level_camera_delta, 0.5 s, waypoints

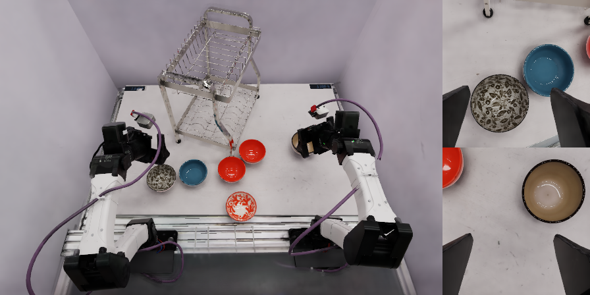R 298 762 474, -30 69 66, 91 0 42, 85. L -251 732 436, 34 63 70, 93 -12 -34, 85. Camera 949, -2 86 52, 100 3 0

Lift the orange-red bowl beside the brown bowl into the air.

R523477495511513496500 L537511499499515509455
